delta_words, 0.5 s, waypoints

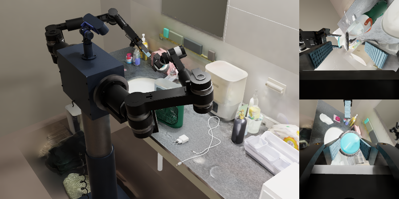R 62 924 1714, -3 53 85, 75 -55 37, 47. L -7 913 1807, 62 50 -60, 14 69 72, 79. Camera 1310, 0 56 83, 100 0 0

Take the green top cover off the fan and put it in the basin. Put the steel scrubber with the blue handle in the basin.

R right 0 close 7 L right 13 up 15 near 22 tipnear 2 tipright 2 close 1
